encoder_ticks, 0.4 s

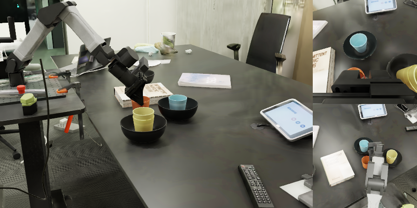R joints -29 133 85 0 -18 -9, 493 -220 80, 71 -5 -70, -18 -98 -11, 3. Camera 246 -1440 556, 23 90 -36, 97 -25 0
1720,3566,3021,2051,1848,1947,3

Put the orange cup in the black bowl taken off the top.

1720,3527,3042,1992,1849,1947,0
